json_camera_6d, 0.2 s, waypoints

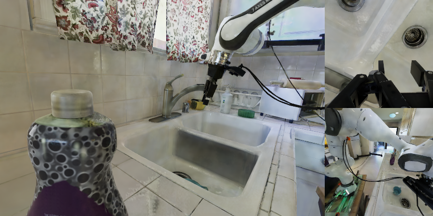R 194 -30 721, -24 92 31, -13 29 -95, 45. Camera 249, 6 -98 -21
{"arm": {"position": [0.194, -0.030, 0.721], "rotation": [0.962, 0.266, -0.054, -0.132, 0.286, -0.949], "gripper": 0.045}}

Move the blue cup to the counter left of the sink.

{"arm": {"position": [0.184, -0.004, 0.702], "rotation": [0.972, 0.223, -0.069, -0.128, 0.260, -0.957], "gripper": 0.045}}
